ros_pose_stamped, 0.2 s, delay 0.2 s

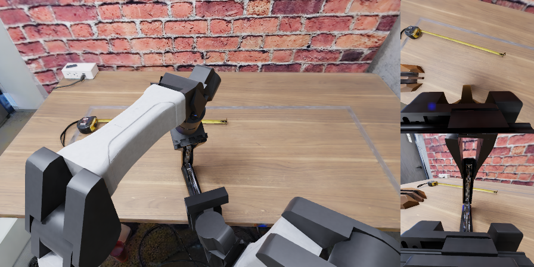R 346 48 9, 92 31 -22, 32 -95 0, 34. L 437 78 137, 50 18 -85, 33 -95 -1, 27. Camera 26 22 624, 69 3 -72, 3 -100 -2
right_pose: {position: {x: 0.3462, y: 0.0477, z: 0.0088}, orientation: {x: -0.771, y: -0.129, z: -0.616, w: 0.100}}
right_gripper: {position: 0.0338}
left_pose: {position: {x: 0.4374, y: 0.0776, z: 0.1370}, orientation: {x: -0.948, y: -0.158, z: -0.271, w: 0.050}}
left_gripper: {position: 0.0274}

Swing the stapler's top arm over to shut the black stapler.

right_pose: {position: {x: 0.3454, y: 0.0485, z: 0.0091}, orientation: {x: -0.769, y: -0.127, z: -0.619, w: 0.100}}
right_gripper: {position: 0.0000}
left_pose: {position: {x: 0.4120, y: 0.0683, z: 0.1322}, orientation: {x: -0.959, y: -0.146, z: -0.239, w: 0.033}}
left_gripper: {position: 0.0418}
